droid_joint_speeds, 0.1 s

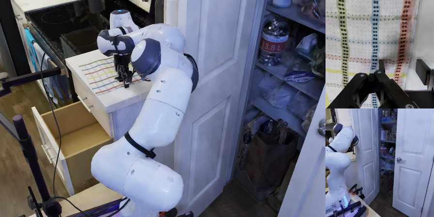R joints 27 52 55 -81 -42 113 -91, 658 -303 13, 2 1 -100, -100 4 -2, 51. Camera -499 248 877, 65 -43 -63, -55 -83 0

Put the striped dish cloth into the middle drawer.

[0.01, 0.03, -0.02, -0.01, -0.02, 0.03, 0.01, 0.42]
